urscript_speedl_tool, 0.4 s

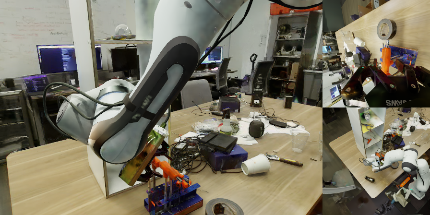R 8 355 550, 64 65 41, -54 76 -36, 51. Camera 596, 0 29 96, 100 1 0

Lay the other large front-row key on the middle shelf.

speedl(in_tool([0.000, 0.000, 0.037, -0.01, 0.01, -0.01]), a=5)
rq_move(87)
